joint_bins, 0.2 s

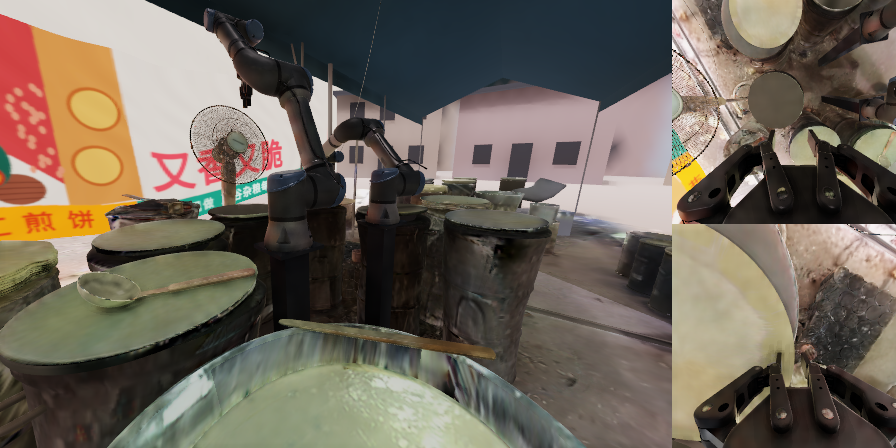R joints -106 -141 -60 -70 90 -56, 728 -598 59, 0 0 -100, 63 -78 0, 32. L joints -94 -118 -23 -130 90 95, 588 71 555, 0 1 -100, -98 17 0, 52. Camera -667 684 288, 70 -68 -23, -69 -72 0

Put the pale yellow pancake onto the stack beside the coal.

128 128 128 128 128 126 94 128 128 128 128 128 128 152
